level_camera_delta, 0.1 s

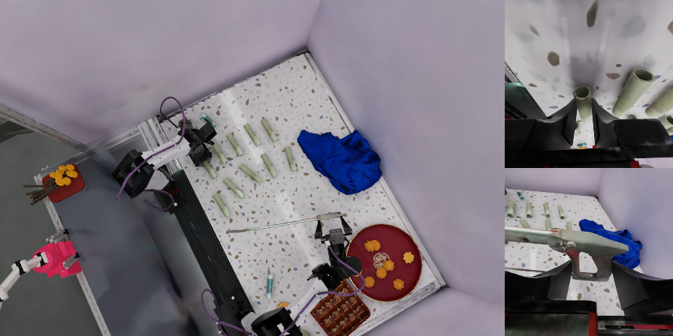R 278 1241 22, -14 12 98, 96 -23 17, 72. L -197 1415 254, -1 100 0, 84 1 54, 26. Camera 1434, 0 99 16, 100 0 0

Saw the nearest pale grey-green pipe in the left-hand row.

R500500500500500500459 L500500500500500500474
